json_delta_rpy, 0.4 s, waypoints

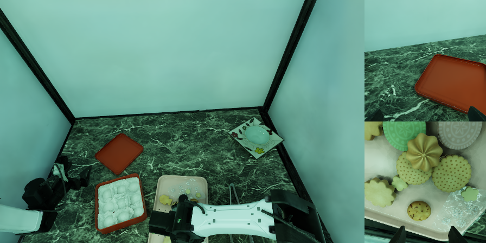R 81 -63 58, 2 0 -100, 32 -95 1, 48. L 363 373 110, 94 -24 -22, -25 -97 -1, 94. Camera -50 -66 813, 67 -1 -74, -5 -100 -3

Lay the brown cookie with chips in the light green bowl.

{"right": {"position": {"x": -6.0, "y": 5.1, "z": -0.6}, "rotation": {"roll": 0.0, "pitch": 1.1, "yaw": -0.6}, "grip": 0.49}, "left": {"position": {"x": 0.0, "y": 0.0, "z": 0.1}}}
